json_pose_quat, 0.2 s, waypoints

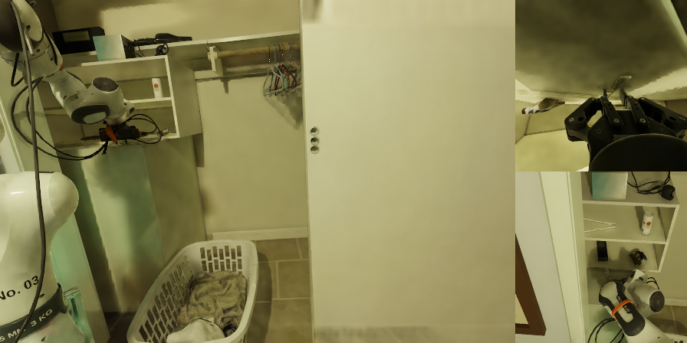R 583 -371 825, 79 -21 -58, 27 96 2, 34. Camera -593 -81 867, 70 -68 -23, -71 -70 -9
{"arm": {"position": [0.583, -0.371, 0.825], "rotation": [0.455, 0.126, 0.880, -0.054], "gripper": 0.034}}

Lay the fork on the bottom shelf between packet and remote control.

{"arm": {"position": [0.591, -0.382, 0.823], "rotation": [0.457, 0.130, 0.878, -0.065], "gripper": 0.000}}
